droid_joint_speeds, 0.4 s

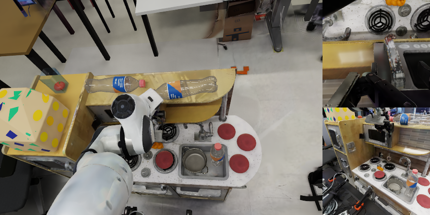R joints -8 24 11 -113 -10 159 8, 705 40 350, 37 3 -93, -3 100 2, 62. Camera 308 -202 1141, 47 22 -85, 11 -97 -19

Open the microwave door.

[0.00, -0.01, 0.00, -0.01, 0.01, 0.02, -0.01, 0.74]
